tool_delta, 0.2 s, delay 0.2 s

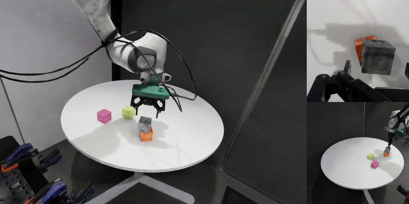R 14 390 596, 0 100 0, -100 0 9, 84. Camera 522, 5 47 88, 99 -11 0

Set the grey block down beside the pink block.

R498503516500500508501
